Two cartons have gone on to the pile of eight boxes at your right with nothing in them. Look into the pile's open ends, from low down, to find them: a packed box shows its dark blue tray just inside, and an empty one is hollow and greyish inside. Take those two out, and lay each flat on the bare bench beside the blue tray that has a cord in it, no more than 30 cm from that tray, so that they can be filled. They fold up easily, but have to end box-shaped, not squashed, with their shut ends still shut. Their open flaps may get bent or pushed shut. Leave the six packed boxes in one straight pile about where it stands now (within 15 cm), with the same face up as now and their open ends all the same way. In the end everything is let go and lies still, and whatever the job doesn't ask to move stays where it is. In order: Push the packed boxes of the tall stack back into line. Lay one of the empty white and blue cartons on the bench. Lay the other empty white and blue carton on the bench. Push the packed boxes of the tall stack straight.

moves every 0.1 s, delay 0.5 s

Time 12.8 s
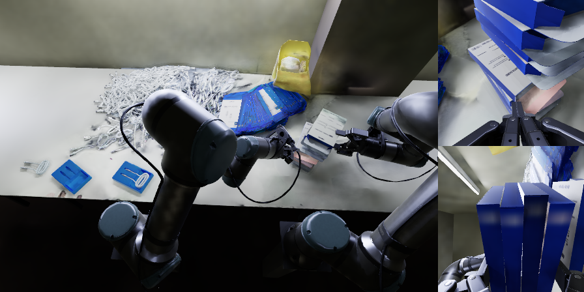C557 R605696386404500529500600500078 L574715385571561534544500410001

L448495481
L440496485500499500499
L438496488500498500499
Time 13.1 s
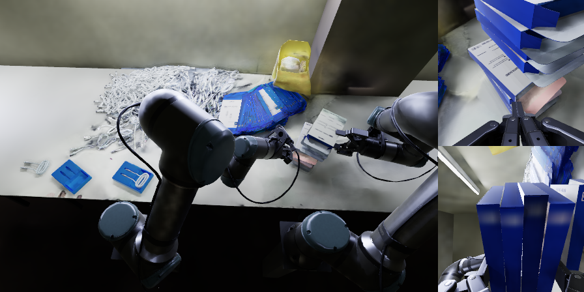C557 R605696386404500529500600500078 L572714384571561534543500410001

L443497491
L450497492501498500499
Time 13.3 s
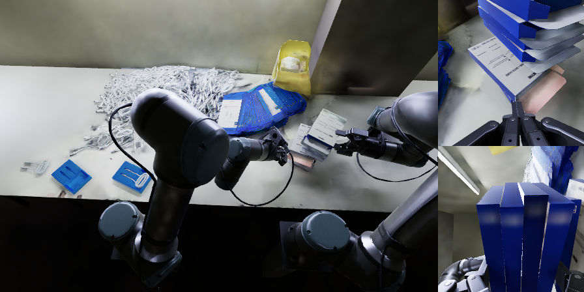C557 R605696386404500529500600500078 L565713381571562534543500410001

L466497495
L477497497
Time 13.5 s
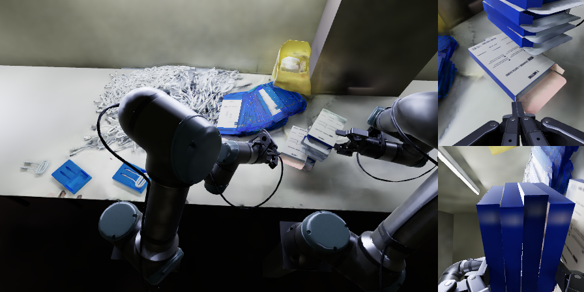C557 R605696386404500529500600500078 L555713378571562534544500410001

L491498500
L496499500
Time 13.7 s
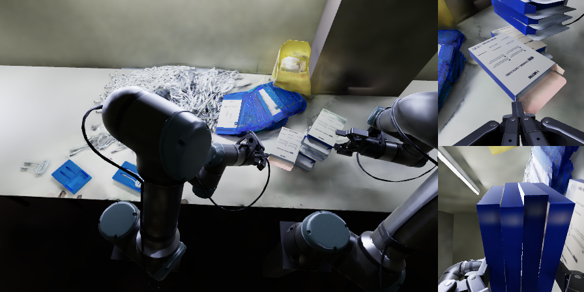C557 R605696386404500529500600500078 L544713376570562535545499411001

hold
hold
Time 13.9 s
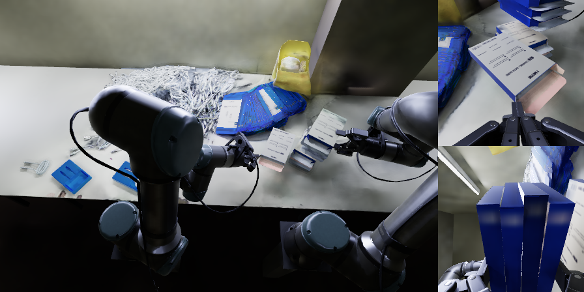C557 R605696386404500529500600500078 L535712375570562536546500411001

R496500496 L498499499500496500499
R493500492499500500490 L497499498500493500499
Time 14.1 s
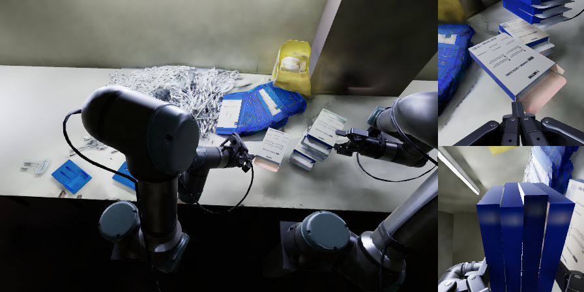C557 R605696386404500529500600500078 L532712375570562536546500411001

R484501482498499501490 L493499494500485500499
R479502476496499501490 L490499491500480500499
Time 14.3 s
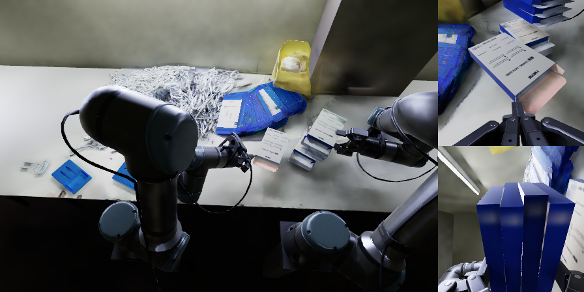C557 R605696386404500529500600500078 L531712375570562536546500411001

R474502470496499501490 L481499486500470500499
R475502469496499501490 L475499484500464500499
R474502469496499501490 L466500483500459500499
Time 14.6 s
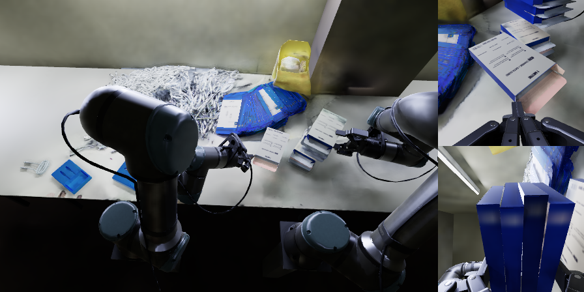C557 R604696386404500529500600500078 L531712375569562538548500412001

R475503470496499501490 L462501484500458499499
R474504470495499501490 L456502488501458499499
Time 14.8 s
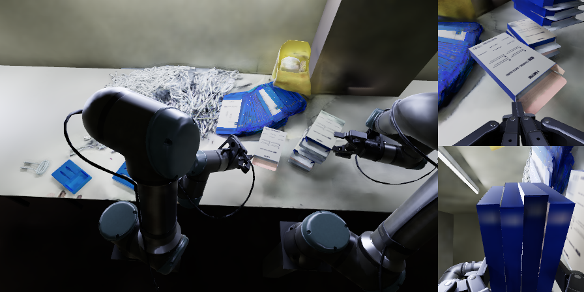C557 R602696382404500529499600498078 L529712374565562545556500417001

R474505471495499501490 L453504491501458499499
R474506471494500502490 L451506495501458500499
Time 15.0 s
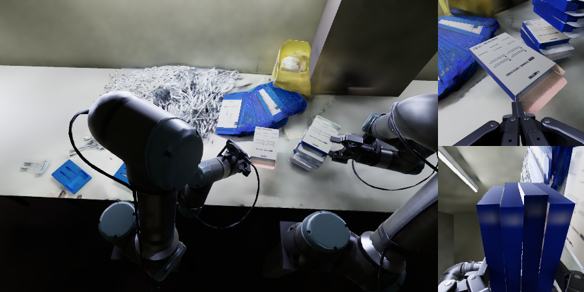C557 R597696377404500528499600496078 L526712371555562556571500430001

R475508472495500502490 L451507497500457500499
R481508479496500502490 L455509499501459500499
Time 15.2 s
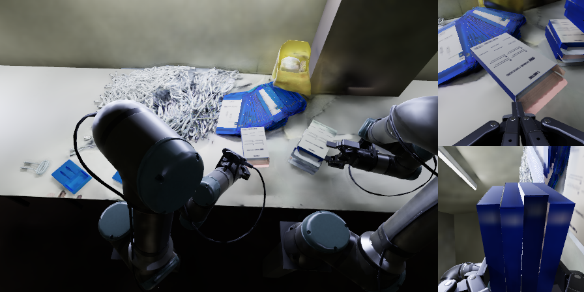C557 R592697372404500528498600493078 L519712368538562568587500451001

R486506485497499501490 L458510499501460499499
R493503493 L467510498501466499499
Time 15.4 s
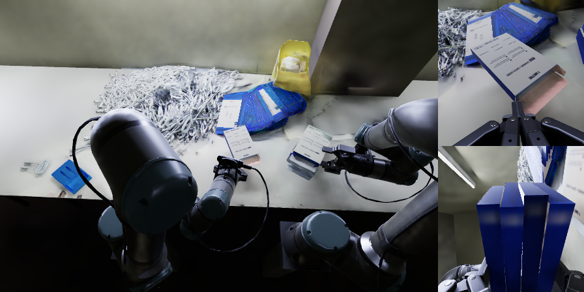C557 R587697366404500527497599490078 L511713367518562576597500476001

R496501497 L473507498501471499499
L483505499500481500499
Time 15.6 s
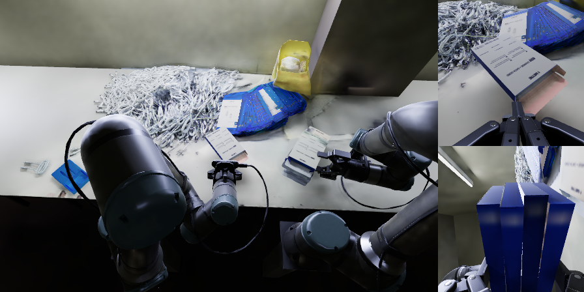C557 R582698361404500527496599487078 L501714366497562579600501503001

L489503500500487500499
L496501500500495500499
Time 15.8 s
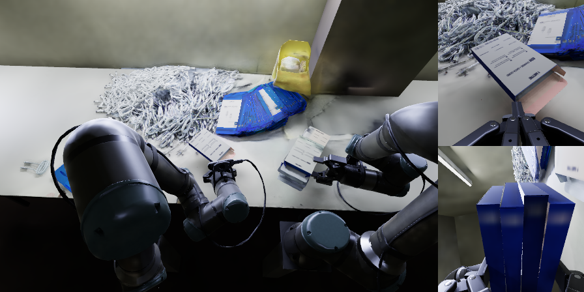C557 R579700358404499527495599485078 L493716366476562575596501529001

hold
hold
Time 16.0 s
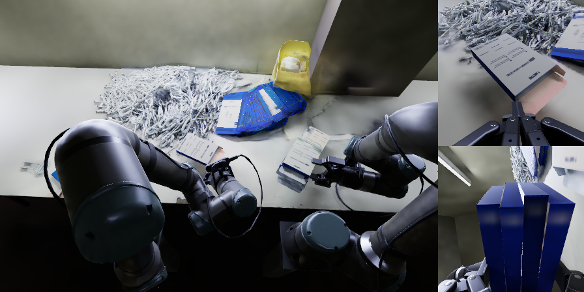C557 R578700356404499527495598483078 L487718365461562568587500549001

hold
hold
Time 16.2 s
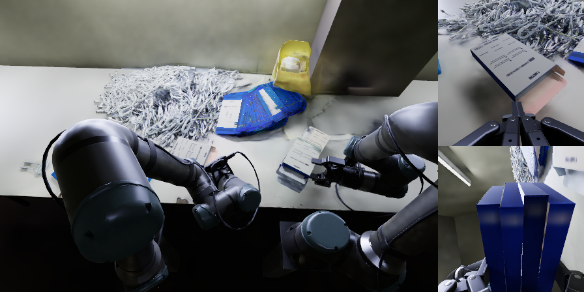C557 R578700356404499527495598483078 L484719365453561563581501559001

L500505500
L499510500
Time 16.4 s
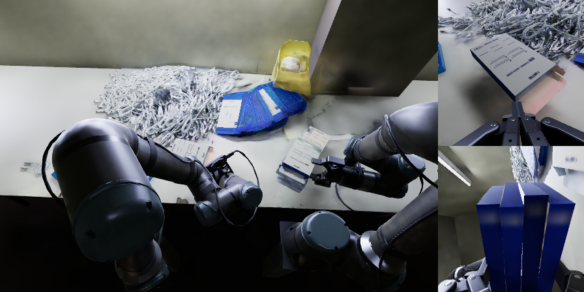C557 R578700356404499527495598483078 L483720365451561562579501562001

L498519499
L498523499
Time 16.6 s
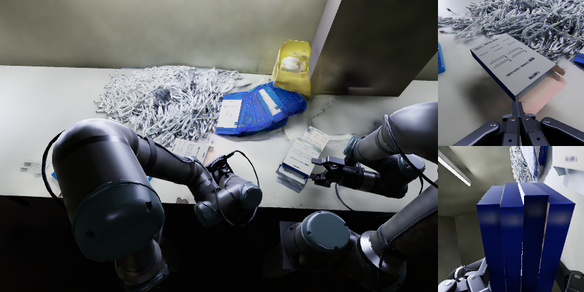C557 R578700356404499527495598483078 L483720365451561562579501562001

L498522499
L499517499
L499509500500500500514
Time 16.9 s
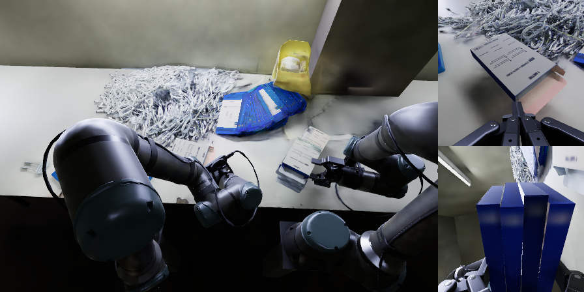C557 R578700356404499527495598483078 L483720365451561562579500562001

L499504500500500500512
L500500500500500500511
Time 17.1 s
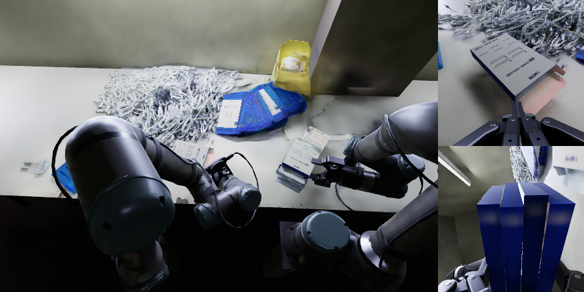C557 R578700356404499527495598483078 L483724365451561562579500561001

hold
hold
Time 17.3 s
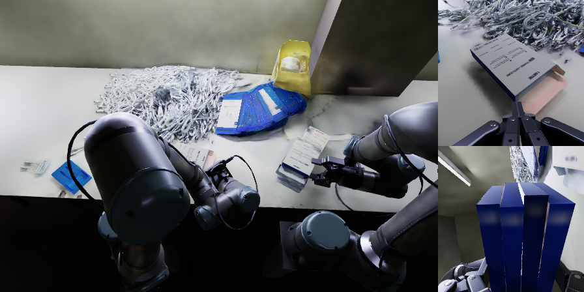C557 R578700356404499527495598483078 L482728365451561562579500561001

hold
hold
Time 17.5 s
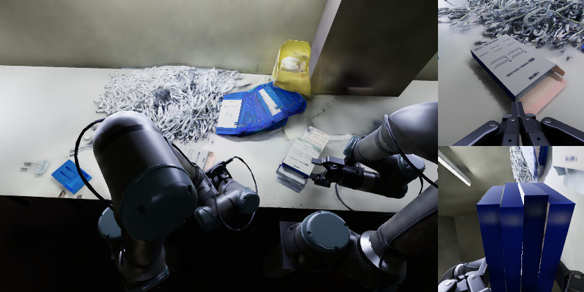C557 R578700356404499527495598483078 L482729365451561562579500561008

L501495499
L502490498
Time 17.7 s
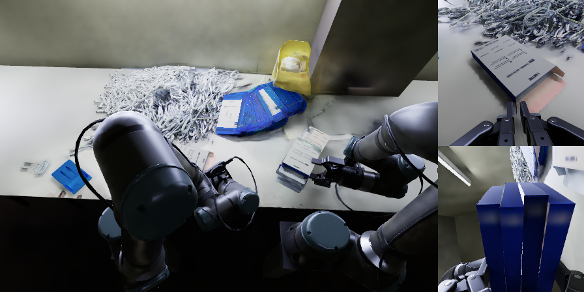C557 R578700356404499527495598483078 L482729365451561562579501561013

L510482502500504500506
L517478507500508500506
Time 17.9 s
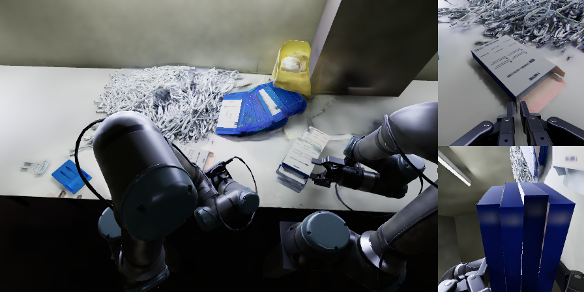C557 R578700356404499527495598483078 L482729365451561562579501561013

L533481524500520500521
L545488538500529500516
L556494546500538500526
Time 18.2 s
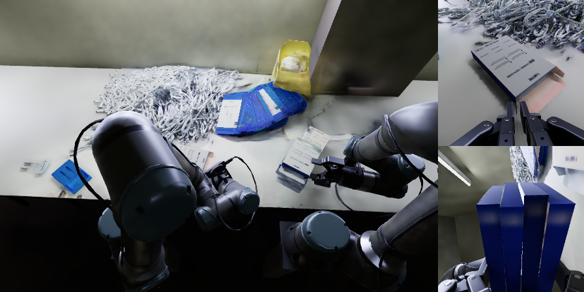C557 R578700356404499527495598483078 L482728365451561562579501561013

L559495544500539501513
L564496539500540501510
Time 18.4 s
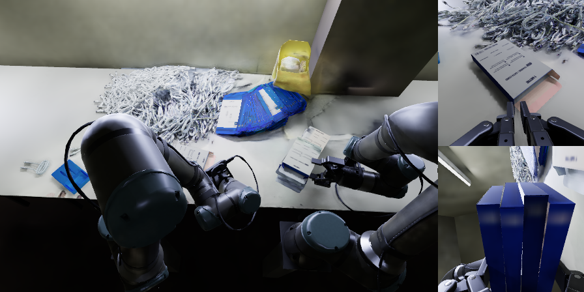C557 R578700356404499527495598483078 L484725365453561563580500559016

L566497534500540501500
L567499526499541500500
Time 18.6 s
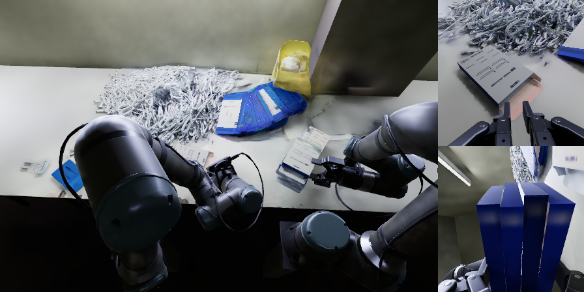C557 R578700356404499527495598483078 L491721370462561569588500548026

L565499521500541500500
L562501515500541500500
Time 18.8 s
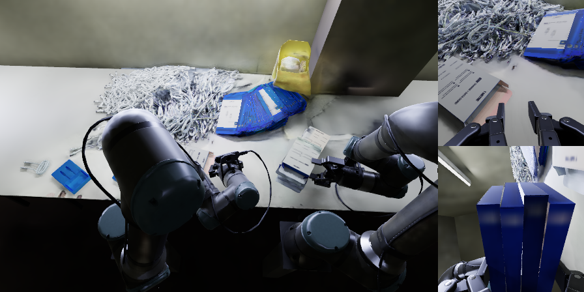C557 R578700356404499527495598483078 L502720378480561576597499526041

L559502511500540501500
L552504506500540501500
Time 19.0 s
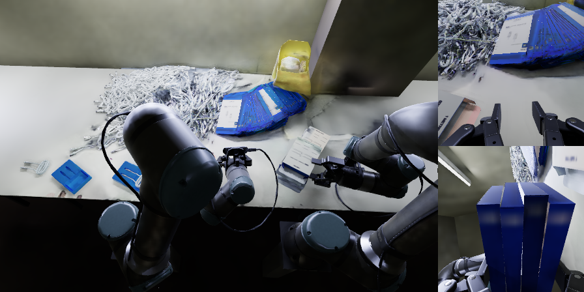C557 R578700356404499527495598483078 L514719384500561579600500501046

L548506503500540500500
L539508499500540500500
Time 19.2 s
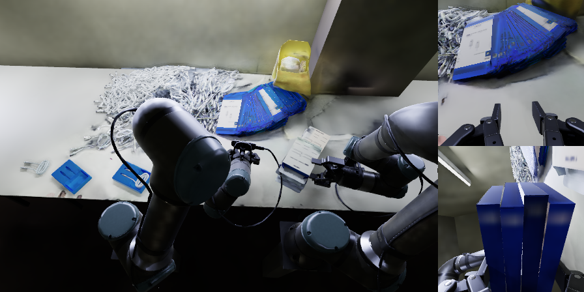C557 R578700356404499527495598483078 L527719389520561576597500474046

L535509497500540500500
L525509495500539500500
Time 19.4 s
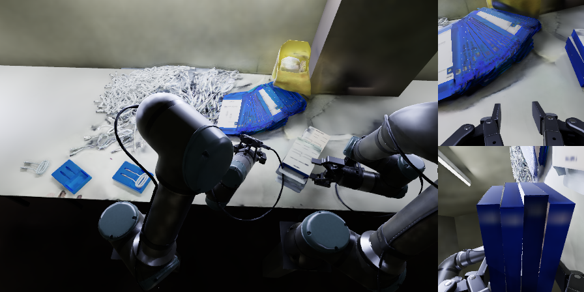C557 R578700356404499527495598483078 L538719391539561569587500450046

L519510495500537500500
L512508495500531500500
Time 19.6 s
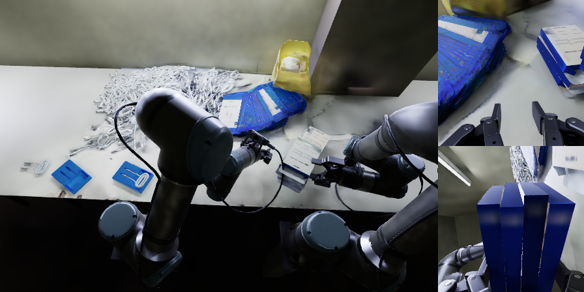C557 R578700356404499527495598483078 L548719391555561556571500430046

L510507495500526500500
L506505496500517500500
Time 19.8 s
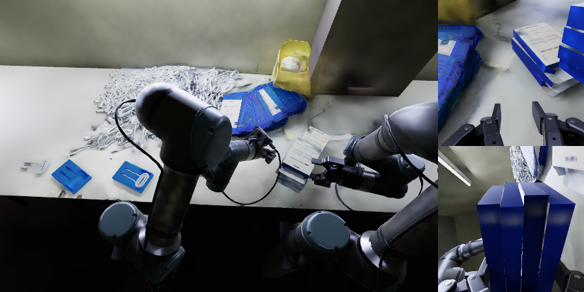C557 R578700356404499527495598483078 L555721391568561540551500414046

L504504498500511500500
L501503499500504500500
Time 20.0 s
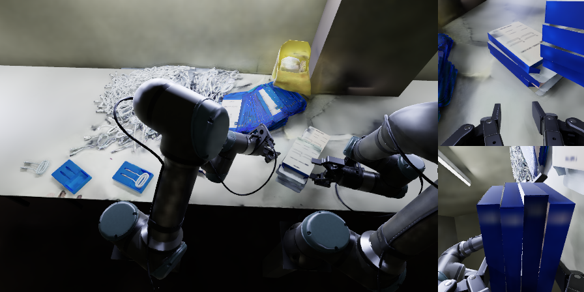C557 R578700356404499527495598483078 L560722390576561522528500404046

hold
hold
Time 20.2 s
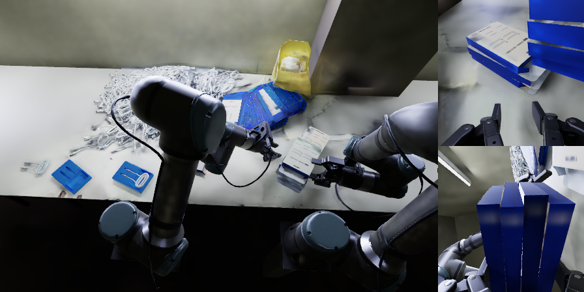C557 R578700356404499527495598483078 L562724389579561507509500400046

hold
hold
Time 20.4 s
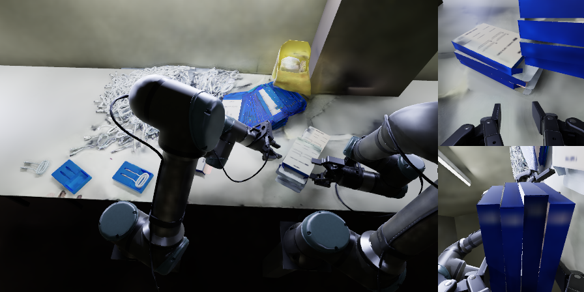C557 R578700356404499527495598483078 L563724388579561499498500400046

hold
hold
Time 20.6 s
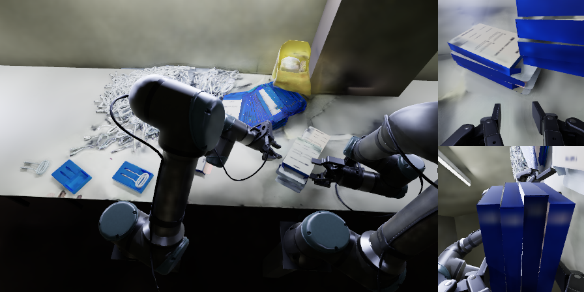C557 R578700356404499527495598483078 L564725388579561497496501400046

hold
hold
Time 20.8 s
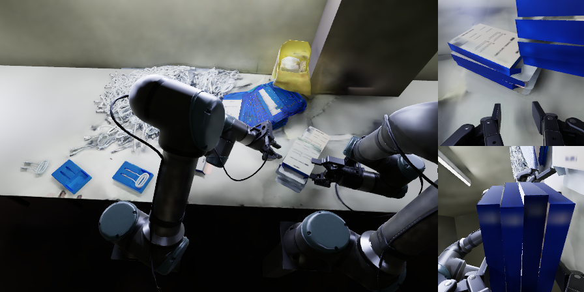C557 R578700356404499527495598483078 L564725388579561497496500400046

L503500499499498500500
L505501499500496500500
L510502498500491500500
L514502497500488500500
L518502498500490500500
L520501500500496501500
L518500502
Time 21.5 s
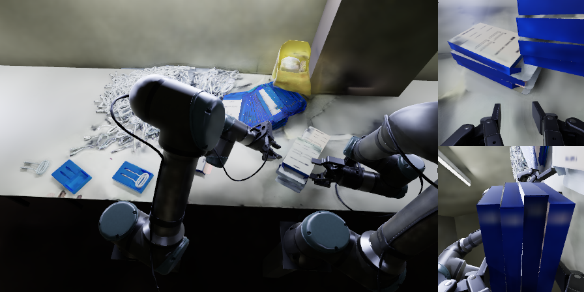C557 R578700356404499527495598483078 L564725388579561498497500400046

L516499501
L508500501500500500460
